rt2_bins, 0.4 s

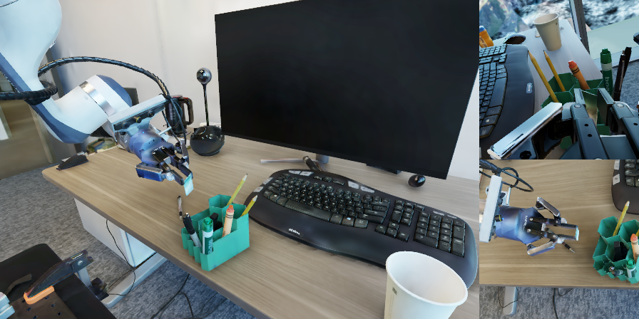R 560 89 146, -3 -95 -32, -97 10 -22, 21. Camera 258 -332 388, 70 60 -38, 64 -77 -4

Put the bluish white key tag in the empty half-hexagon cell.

0 126 117 121 120 142 147 255
